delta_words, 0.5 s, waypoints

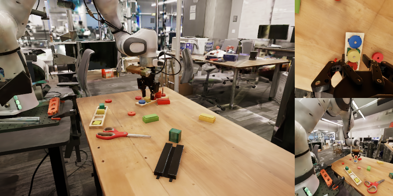R 3 353 1008, 0 100 0, -74 0 68, 51. Camera 389, 0 34 94, 100 0 0

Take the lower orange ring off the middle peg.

R left 1 up 34 away 1 cw 3 close 1
